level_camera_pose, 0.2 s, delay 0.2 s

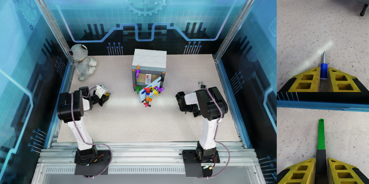R 426 972 444, 89 43 12, 13 0 -99, 13. L -225 970 560, 63 47 62, 70 1 -72, 9. Camera 984, -1 86 51, 100 1 0
R607743361589543512513500401013 L444743390563547562570501428009

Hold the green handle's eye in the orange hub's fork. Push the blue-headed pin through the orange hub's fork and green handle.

R605737361589544513515498401000 L444737388563548562570500428000
